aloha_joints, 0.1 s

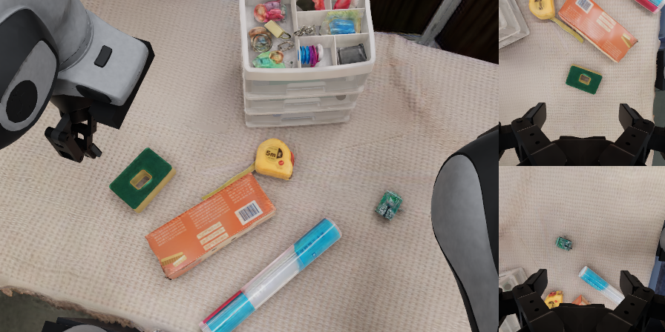R joints 1 -41 0 -154 0 113 44, 327 -247 298, 0 1 -100, -100 -1 0, 85. L joints -3 -39 -1 -153 -1 115 48, 340 223 297, 2 -1 -100, -99 12 -2, 85. Camera 131 -15 843, 33 7 -94, 22 -98 0
[-0.058, -0.684, -0.014, -2.673, -0.016, 2.006, 0.845, 1.00, 0.016, -0.724, -0.008, -2.689, 0.008, 1.965, 0.776, 1.00]

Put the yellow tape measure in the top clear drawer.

[-0.150, -0.568, -0.021, -2.680, -0.022, 2.118, 0.983, 1.00, 0.016, -0.724, -0.008, -2.689, 0.008, 1.965, 0.776, 1.00]
